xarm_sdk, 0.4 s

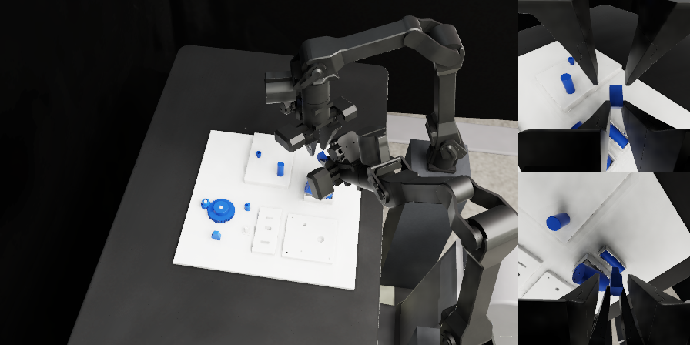R 302 -164 105, -11 13 -99, -73 -68 0, 28. L 279 -143 89, 59 -61 -53, -72 -69 0, 9. Camera 321 694 1096, 8 -61 -79, -99 -13 0
right.set_servo_cartesian([302.1, -163.6, 105.2, -179.7, 9.6, -46.8])
right.set_gripper_position(274)
left.set_servo_cartesian([278.6, -142.6, 89.0, -179.8, -58.3, -46.4])
left.set_gripper_position(91)

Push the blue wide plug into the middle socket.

right.set_servo_cartesian([301.6, -202.3, 154.4, -180.7, -0.9, -46.9])
left.set_servo_cartesian([278.6, -142.6, 89.0, -179.9, -58.2, -46.5])
left.set_gripper_position(18)
